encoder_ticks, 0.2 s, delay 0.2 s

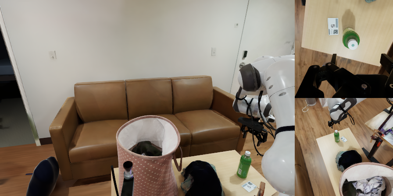R joints -29 47 -24 -101 29 141 22, 511 402 292, -1 0 -100, 1 100 0, 88. Camera -488 -64 953, 43 82 -37, 89 -46 0
1718,2583,1771,904,2373,3650,2302,88

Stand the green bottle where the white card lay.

1715,2589,1772,912,2374,3650,2301,88
